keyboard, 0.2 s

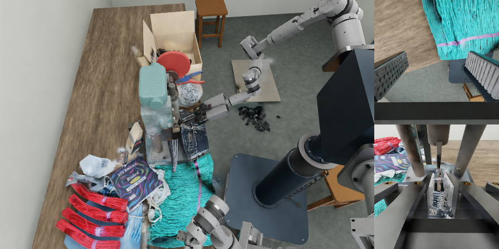R -4 823 546, -85 52 -9, -9 1 100, 15. L 21 810 45, 2 100 1, 25 -1 97, 81. Camera 950, -1 85 53, 100 1 0

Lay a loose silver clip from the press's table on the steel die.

R> a3 f6 w1 j1 x1
